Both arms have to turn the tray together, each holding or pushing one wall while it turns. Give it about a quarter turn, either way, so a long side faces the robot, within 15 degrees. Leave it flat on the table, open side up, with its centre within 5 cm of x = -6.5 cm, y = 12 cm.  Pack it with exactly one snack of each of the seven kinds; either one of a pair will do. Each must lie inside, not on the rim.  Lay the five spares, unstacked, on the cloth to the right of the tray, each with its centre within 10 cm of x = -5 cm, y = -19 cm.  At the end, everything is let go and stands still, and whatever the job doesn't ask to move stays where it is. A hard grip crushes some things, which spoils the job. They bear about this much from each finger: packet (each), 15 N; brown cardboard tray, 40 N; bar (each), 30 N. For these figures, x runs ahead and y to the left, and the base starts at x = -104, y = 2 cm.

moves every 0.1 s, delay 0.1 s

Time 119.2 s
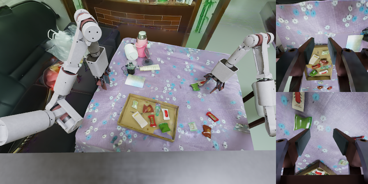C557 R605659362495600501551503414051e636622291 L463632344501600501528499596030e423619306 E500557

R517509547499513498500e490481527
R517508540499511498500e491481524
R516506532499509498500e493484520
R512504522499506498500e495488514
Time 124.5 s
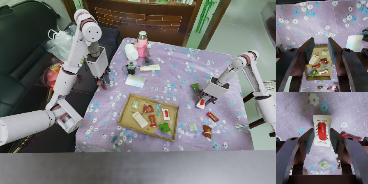C557 R592674332500600501589500455033e645627276 L463632344501600501529499596030e423619306 E500557

R491512474499493501500e503506483
R499502495
hold
hold
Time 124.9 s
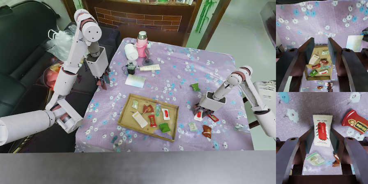C557 R590677325499600499592501461033e646630268 L463632344501600501528499596030e423619306 E500557

hold
R500499500500500500523
R500498500500500500523
R500486500500500499516
R500474501
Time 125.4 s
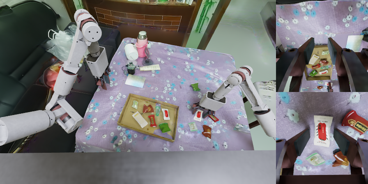C557 R590676325499600499592500461054e646630269 L463632344501600501528499596030e423619306 E500557

R502469514500492500500
R502469525500484500500
R504471533501482500500
R504474536501482500500
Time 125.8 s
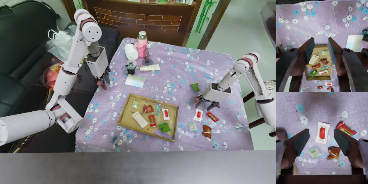C557 R591664332500600499597500476055e645625279 L463632344501600501528499596030e423619306 E500557

R505476537500483500500
R504476537500482500500
R502485522500490500500
R501495507
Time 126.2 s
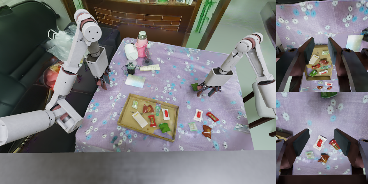C557 R593655346500600500600500501055e645617291 L463632344501600501528499596030e423619306 E500557

hold
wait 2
R499501507e498500502
R500506524501497501500e492499507
R502513540501493502500e486499512
